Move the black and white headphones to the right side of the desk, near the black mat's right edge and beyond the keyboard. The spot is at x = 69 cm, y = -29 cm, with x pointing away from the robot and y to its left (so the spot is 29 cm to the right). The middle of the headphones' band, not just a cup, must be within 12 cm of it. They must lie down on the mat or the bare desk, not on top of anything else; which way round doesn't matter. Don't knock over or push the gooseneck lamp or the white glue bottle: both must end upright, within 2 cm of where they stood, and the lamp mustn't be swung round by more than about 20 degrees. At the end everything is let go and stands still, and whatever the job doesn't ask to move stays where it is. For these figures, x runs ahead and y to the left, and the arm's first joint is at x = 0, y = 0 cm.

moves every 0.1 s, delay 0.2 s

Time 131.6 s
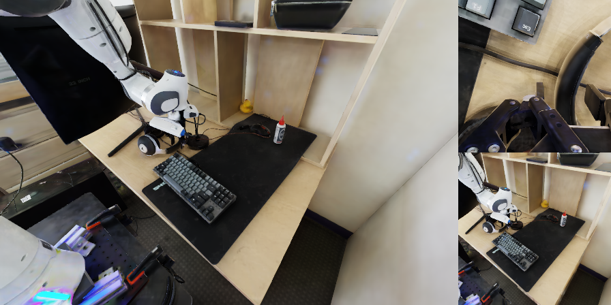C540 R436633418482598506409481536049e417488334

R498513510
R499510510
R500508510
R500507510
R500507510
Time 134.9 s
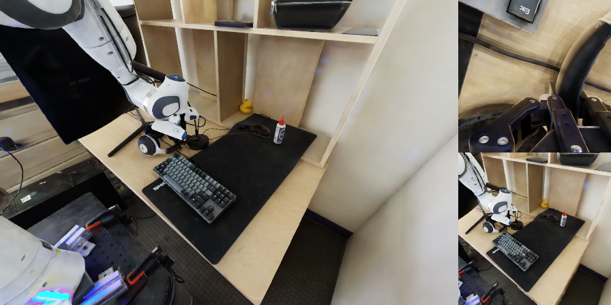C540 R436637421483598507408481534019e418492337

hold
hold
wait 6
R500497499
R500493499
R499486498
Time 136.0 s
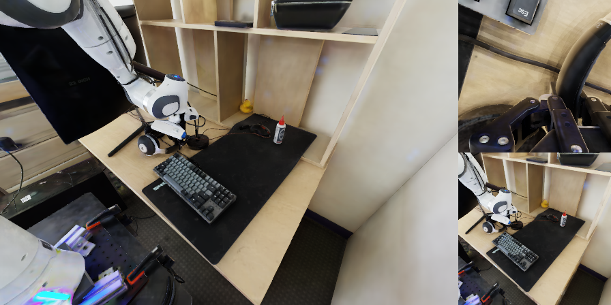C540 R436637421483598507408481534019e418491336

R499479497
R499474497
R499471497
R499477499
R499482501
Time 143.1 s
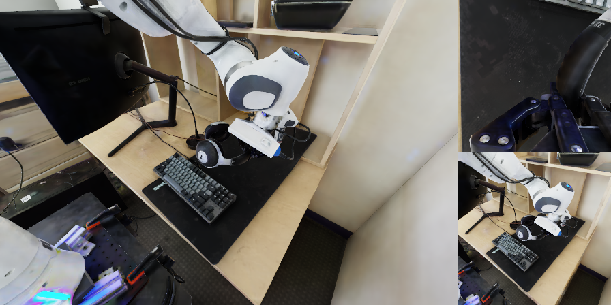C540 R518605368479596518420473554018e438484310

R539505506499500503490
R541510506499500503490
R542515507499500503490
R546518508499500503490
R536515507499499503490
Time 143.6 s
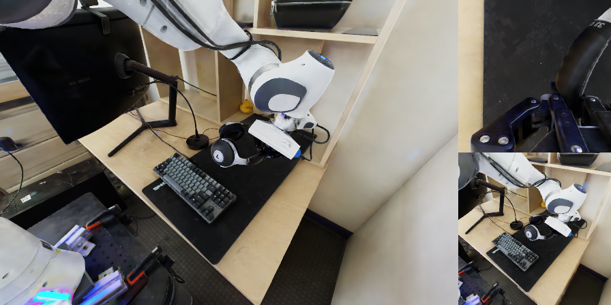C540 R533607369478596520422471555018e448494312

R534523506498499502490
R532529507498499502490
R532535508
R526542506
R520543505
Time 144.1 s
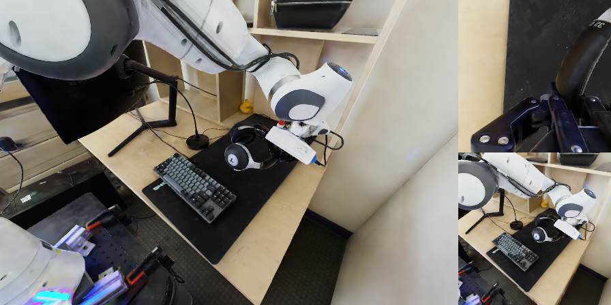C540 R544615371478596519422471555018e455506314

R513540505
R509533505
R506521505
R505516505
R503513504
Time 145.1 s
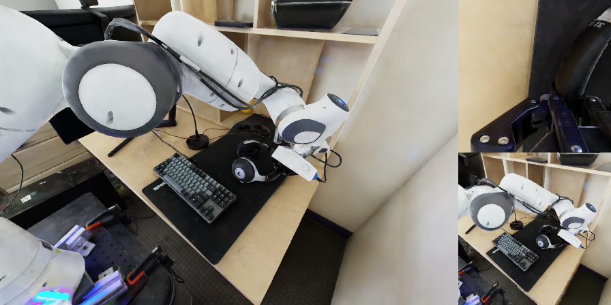C540 R549632371477595519422470556018e462522316

R501517503
R501516503
R501514502
R501513502
R500512502
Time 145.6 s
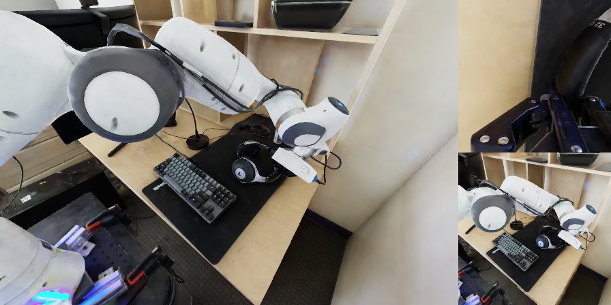C540 R549633371477595519423470556018e462523316

R500512502
R500511502
R500509501
R499506501
R498502500
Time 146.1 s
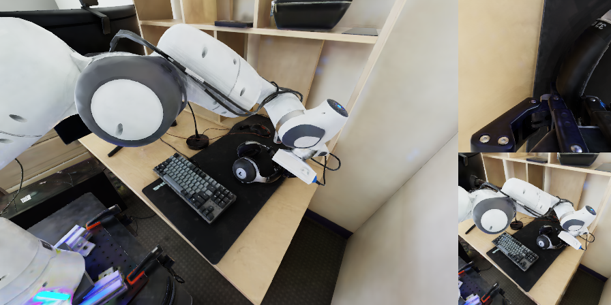C540 R550636372477595519422470555018e463526316

R498500499
R498499499
R498499499
R498499499499500501520
R498499499499500501520
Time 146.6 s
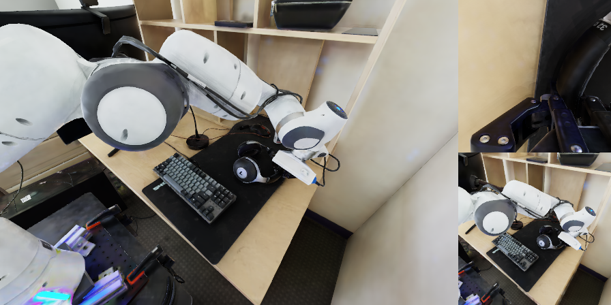C540 R550636372477595519422470555018e463527316

R498499499499500501520
R499499498499500500512
R502500496
R502500495
R502500495
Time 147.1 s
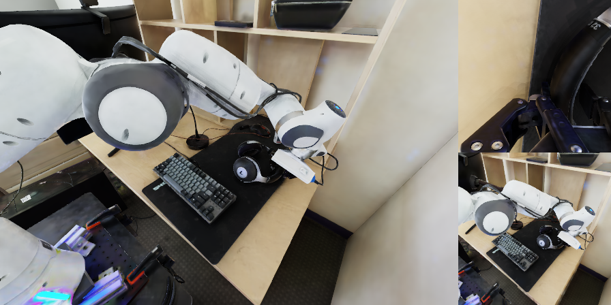C540 R548636373475595519422469555038e463527317

R502500495
R502500495
R501500497
hold
hold
R503488497500500500540
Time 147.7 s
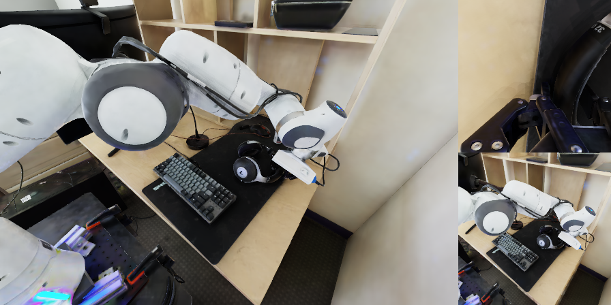C540 R549636372476595518422470555038e463527316

R506475495500500500540
R510454490500500500540
R512435488501500500538
R509423484501500501528
R505419480501500502519
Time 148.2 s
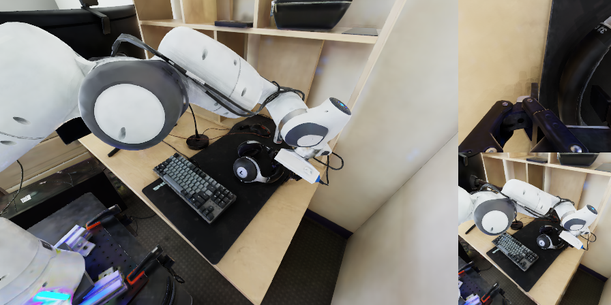C540 R552630369477596517422472556069e463524315

R500440485501500502509
R496463492
R492483499
R490494502
R490496503
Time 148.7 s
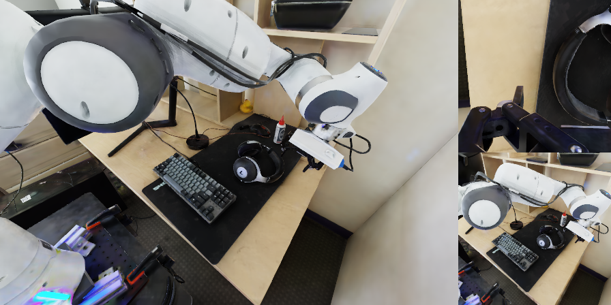C540 R556611364478596518422472556088e462516312

R492494503
R494492503
R496493502
R498495501
R499498500
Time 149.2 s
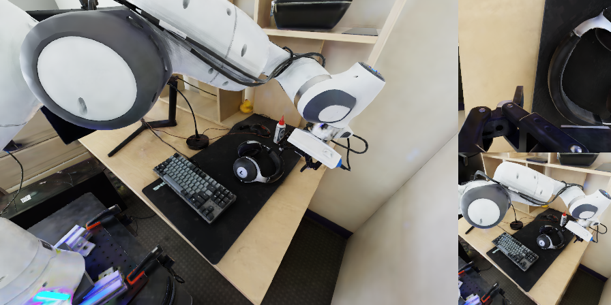C540 R554611365476595518422470556088e462515312

hold
hold
R501502500
R502501500
R502500500
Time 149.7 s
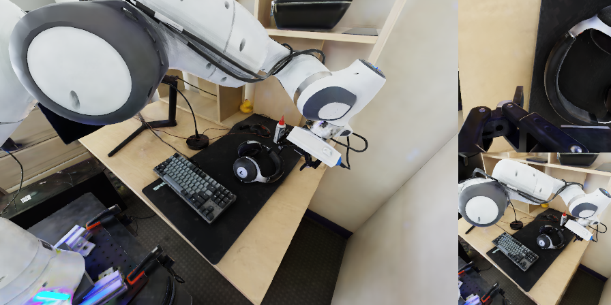C540 R553610364476595518423470556088e461514312

R502500500
R502500500
R502500501
R502500501
R502500501
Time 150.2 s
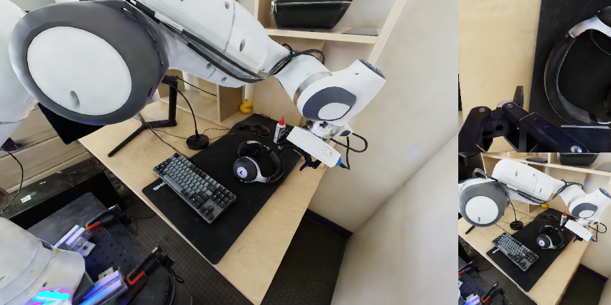C540 R553610364476595518423470556088e461514312

R502500501
R502500501
R502500501
R502500501
R502500501
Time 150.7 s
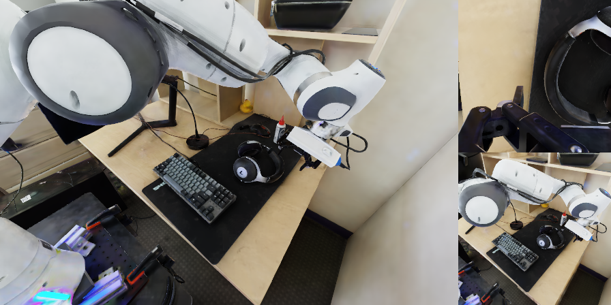C540 R553610364476595518423470556088e461514312

R502500500
R502501500
R502501500
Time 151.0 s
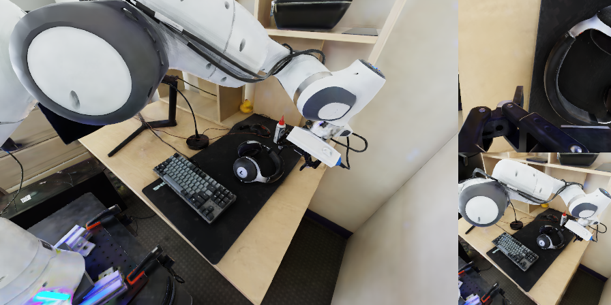C540 R553610364476595518423470556088e461514312

done
